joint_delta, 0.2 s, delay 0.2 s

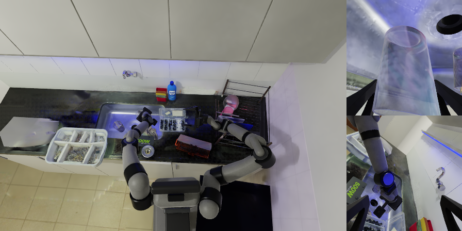R joints 34 133 42 -126 66 -55 -17, 415 -63 313, 17 98 -3, 77 -12 63, 88. L joints -58 16 -82 -46 -43 19 -48, 612 249 -2, 45 44 -77, -81 56 -15, 67. Camera -92 -3 1282, 47 0 -88, -4 -100 -2

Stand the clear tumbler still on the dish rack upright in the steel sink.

R500500500500500500500502 L559404600666398436543489
